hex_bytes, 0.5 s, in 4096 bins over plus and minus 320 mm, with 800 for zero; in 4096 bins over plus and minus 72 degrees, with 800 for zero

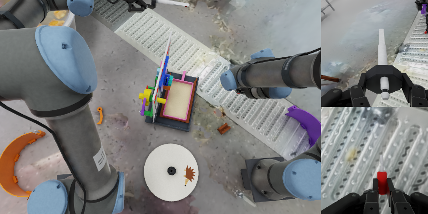R 442 903 420, -6 92 39, 96 15 -22, 14. L -12 578 667, 89 44 11, -12 45 -88, 51. Camera 973, 3 94 34, 100 -3 0

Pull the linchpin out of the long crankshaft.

688A027E372377681BFF2800800800800800800E24
